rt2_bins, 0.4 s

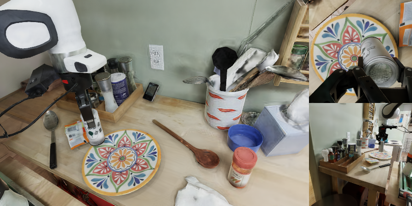R 291 -133 167, -6 -2 -100, 60 79 -5, 49. Camera 38 -537 517, 68 44 -59, 49 -87 -9

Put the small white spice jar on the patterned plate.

0 108 86 100 128 128 128 229
